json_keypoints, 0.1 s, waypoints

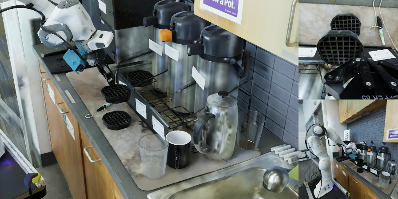R 444 -190 309, 39 -9 -92, 23 97 0, 1. Camera -307 -1317 973, 56 67 -48, 77 -64 -1
{"arm": {"points": [397.1, -179.3, 419.1, 441.8, -200.5, 309.2, 446.6, -179.9, 309.3]}}

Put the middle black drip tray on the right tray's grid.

{"arm": {"points": [397.2, -175.3, 384.1, 443.1, -194.0, 274.4, 447.2, -174.5, 274.6]}}
